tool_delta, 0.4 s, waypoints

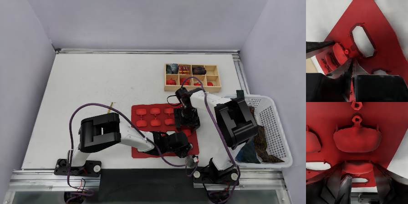R 175 929 385, 1 100 -3, 100 -1 6, 53. L 155 928 335, 66 70 28, -45 67 -59, 0. Camera 944, 1 86 51, 100 -1 0

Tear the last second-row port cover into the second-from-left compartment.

R500501461501502500488 L488528502491495502500
